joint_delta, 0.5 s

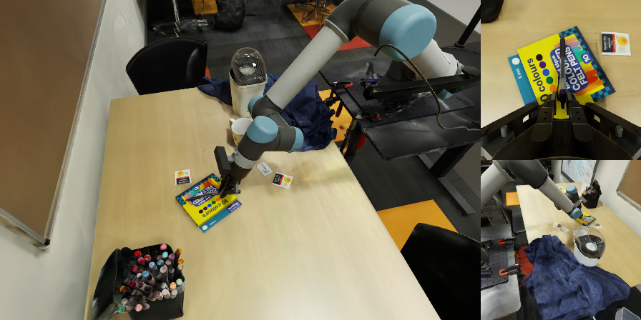R joints -170 -35 80 -162 -95 9, 793 256 45, 45 0 -89, 0 -100 0, 14. Camera 855 756 820, -15 -61 -78, -97 25 -1

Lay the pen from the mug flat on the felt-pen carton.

R500503501497502500486
